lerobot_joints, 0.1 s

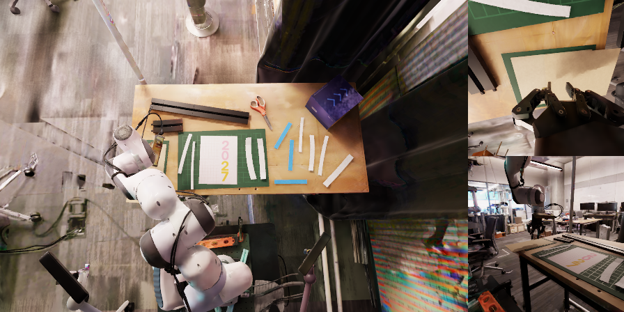R joints 22 28 11 -107 1 131 -47, 513 357 48, -14 7 -99, -97 18 15, 36. Camera 225 -60 1308, 24 -1 -97, -3 -100 0
{"j1.pos": 22.5, "j2.pos": 27.6, "j3.pos": 11.2, "j4.pos": -106.7, "j5.pos": 0.6, "j6.pos": 131.0, "j7.pos": -47.3, "grip.pos": 41}

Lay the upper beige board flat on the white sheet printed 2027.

{"j1.pos": 19.3, "j2.pos": 21.2, "j3.pos": 12.1, "j4.pos": -115.9, "j5.pos": 9.8, "j6.pos": 135.0, "j7.pos": -43.3, "grip.pos": 41}
